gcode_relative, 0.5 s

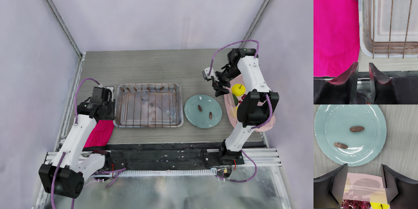R 325 -286 169, -3 50 -86, 100 5 0, 60. L 220 264 143, 47 -3 -88, -7 -100 0, 17. Camera -154 37 941, 47 -1 -88, -5 -100 -1

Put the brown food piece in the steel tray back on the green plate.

M2
